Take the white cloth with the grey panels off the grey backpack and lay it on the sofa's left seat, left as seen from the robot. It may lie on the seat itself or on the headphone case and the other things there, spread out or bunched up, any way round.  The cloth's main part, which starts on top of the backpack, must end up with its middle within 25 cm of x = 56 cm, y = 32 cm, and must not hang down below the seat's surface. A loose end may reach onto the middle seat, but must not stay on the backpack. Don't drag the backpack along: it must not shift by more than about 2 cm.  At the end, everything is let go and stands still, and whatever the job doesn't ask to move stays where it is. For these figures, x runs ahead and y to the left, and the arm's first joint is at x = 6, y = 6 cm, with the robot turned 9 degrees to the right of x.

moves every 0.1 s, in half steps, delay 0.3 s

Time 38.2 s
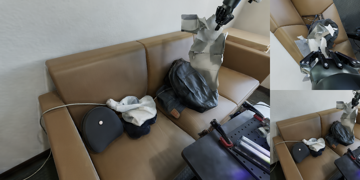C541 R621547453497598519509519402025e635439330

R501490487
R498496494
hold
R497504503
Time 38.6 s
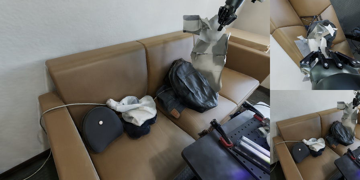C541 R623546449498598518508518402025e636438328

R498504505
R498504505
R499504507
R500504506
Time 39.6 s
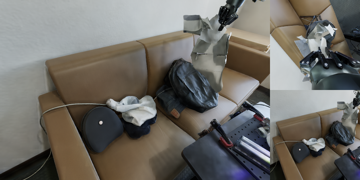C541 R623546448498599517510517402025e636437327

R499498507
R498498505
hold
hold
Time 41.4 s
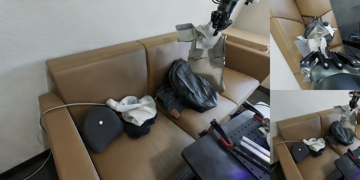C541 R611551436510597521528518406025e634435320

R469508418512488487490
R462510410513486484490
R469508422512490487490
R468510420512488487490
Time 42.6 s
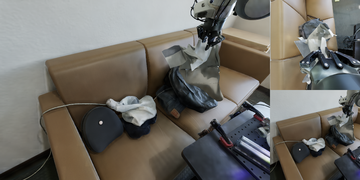C541 R590559406525590536555518419025e633433306

R486522432514492481490
R479530426514492481490
R486526439511494485490
R484534439512496487490
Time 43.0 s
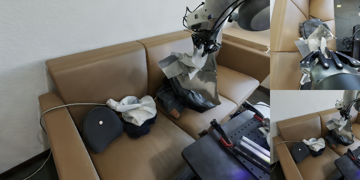C541 R584563397529586542563516424025e631433305

R483540442514498486490
R478548435516498485490
R486542448514500488490
R482546449514500488490
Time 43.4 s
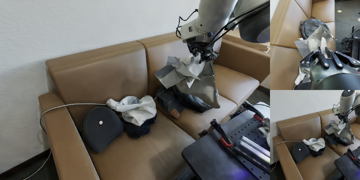C541 R579567387532582548568515428025e628434305

R481548454514498488490
R474554450516498485490
R478544461514500488490
R474550461514500488490
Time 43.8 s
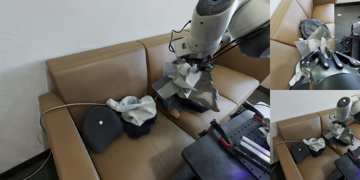C541 R575575378535577552571515431025e622435310

R472556462515498490490
R469562454516496487490
R474552463515498490490
R472554462515498490490
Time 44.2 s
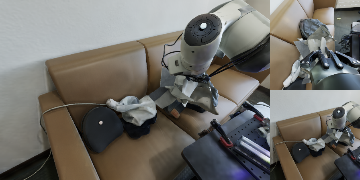C541 R571582371539572557573514433025e614439317

R470556462517496489490
R468562457520496486490
R473552465517496489490
R473558464514498492490
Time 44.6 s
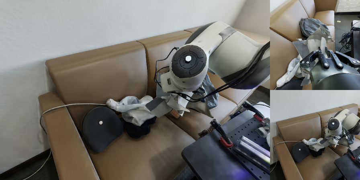C541 R567590364541567562576512436025e604445324

R471562466512498493490
R469568465514498492490
R475554475513500495490
R475560475512500497490
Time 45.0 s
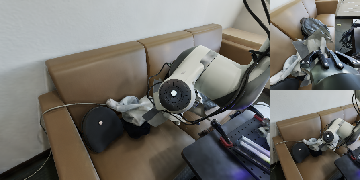C541 R562599357543562566579511439025e592455328

R474564478509502501490
R471572477509502501490
R479554485509502501490
R481560484509502501490
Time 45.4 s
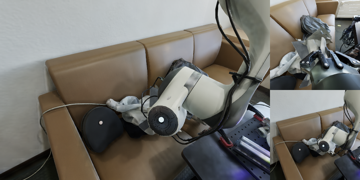C541 R558609351543559568580510440024e583465330

R481562484507502501490
R480560487507502501490
R483558490507502501490
R487552494509502501490
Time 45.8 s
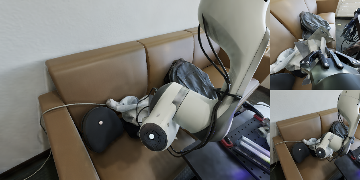C541 R555619347544559568579510440024e576474330

R490544497509502501490
R493538499507502501490
R496526500505500502490
R499520503506500504490
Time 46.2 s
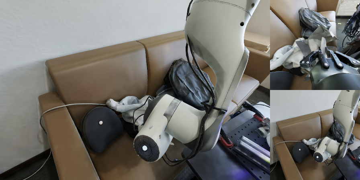C541 R552627345544558568579510440024e571482330

R499516503506500504490
R499516503506502504490
R497516503506502504490
R495518504506500504490
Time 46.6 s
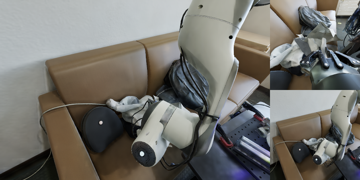C541 R552632345545558568579509440024e569487330

R494518502506500504490
R494516502506500504490
R494514502
R494512500
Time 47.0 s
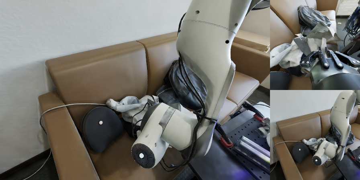C541 R552633345545557568579510440024e569488329

R494512500
R492510501
R494510500
R494510500
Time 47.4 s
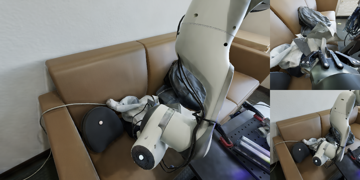C541 R552634345545557569579510439023e568489329

R494510500
R494510500
R494508500
R494508500501498504540
R494508500500498504540
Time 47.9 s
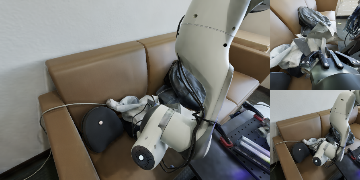C541 R552634345545556569579511439023e568489329

R494508500500498504540
R495504498499500503540
R497500499501502502540
R500496500501502502536
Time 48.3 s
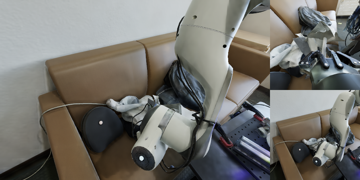C541 R552635345544557570579512440042e568490329

R502494499500500500527
R504494499500500500517
R504494499500500500508
R504494499
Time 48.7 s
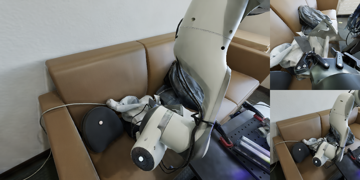C541 R551636345544557570579513440080e568491329

R504494500
R504494500
R504494500
R504494500
R504494500
R502494499
R490480480
R477466460
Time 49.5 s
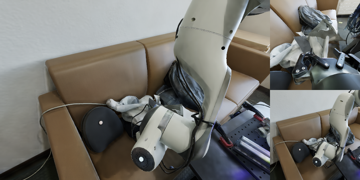C541 R551636345544557570579513440088e568490329

R462442438
R450422423
R449408432492498501500
R451402448483498507500
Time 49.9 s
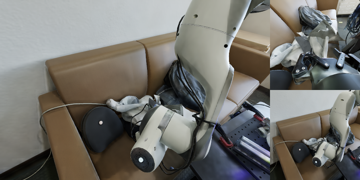C541 R549633342543558569579513440088e568488327

R460394475472496511500
R467390492464496517500
R472386505458494519500
R476382510456494520500
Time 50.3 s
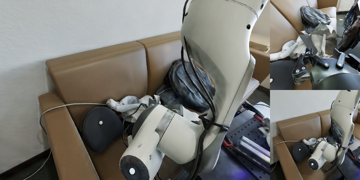C541 R540621331539564567579515440088e572478324

R475380508455492522500
R474378504458492523500
R473378502458490523500
R473376502460490524500
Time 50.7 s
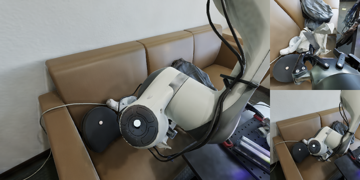C541 R533605331529581552578512438088e585461327

R484410502472490516500
R496444506486492508500
R504476500494492500500
R506494493495494498500
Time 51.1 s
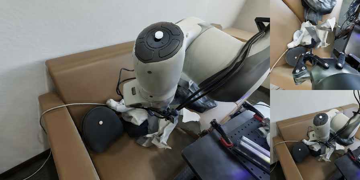C541 R527589331516593534577510437088e600448326

R501498493493494499500
R497496497493496499500
R496496501
R494496502
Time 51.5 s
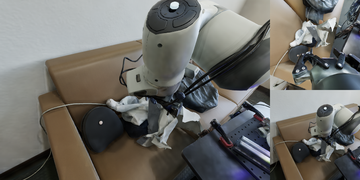C541 R528587331514593534578510439088e605444324

R496498500
R495498498
R495500498
R496500500
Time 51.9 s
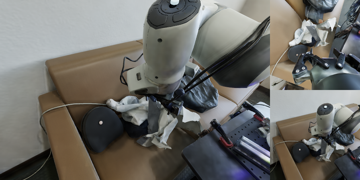C541 R528586331514594532579508439088e606444324

R496500501
hold
hold
hold
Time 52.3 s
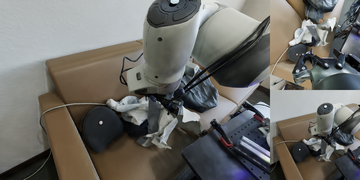C541 R528586331514594532579509440088e606444324

hold
hold
hold
hold
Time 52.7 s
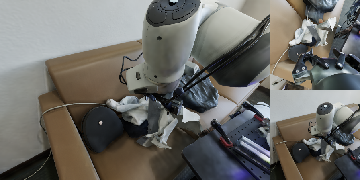C541 R528586331514594532579509439088e606444324

hold
hold
hold
hold
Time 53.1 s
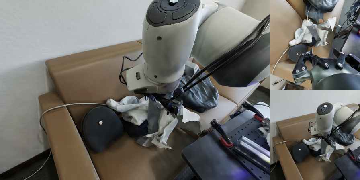C541 R528586331514594532579509439088e606444324

hold
hold
hold
hold
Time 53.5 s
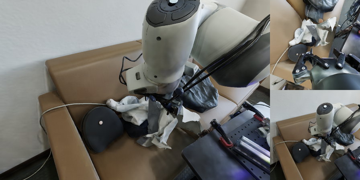C541 R528586331514594531579508439088e606444325

done
